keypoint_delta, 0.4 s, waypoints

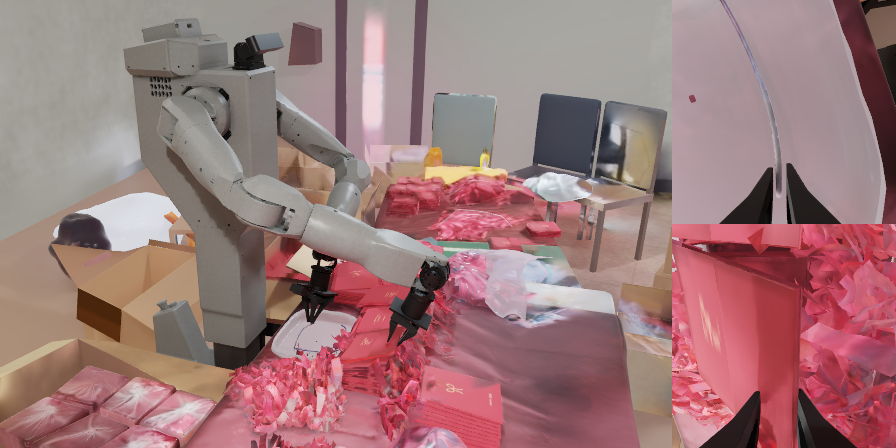R 144 794 1349, -40 91 13, 86 42 -28, 22. L -73 894 1636, -22 93 -29, -79 0 62, 8. Camera 925, 0 34 94, 100 0 0

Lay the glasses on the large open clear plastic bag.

R500512501495498498503502495 L499501500493500507508500495
